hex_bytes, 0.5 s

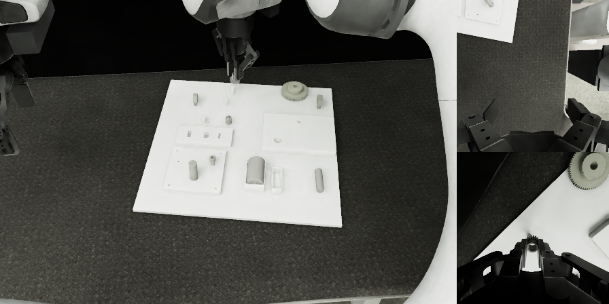R 7 628 819, 0 100 1, 64 1 -77, 14. L -276 410 426, 2 100 -4, 9 -4 -100, 85. Camera 706, -1 74 67, 100 1 0

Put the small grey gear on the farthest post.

8017F9808800800800FEF800800800800800800002
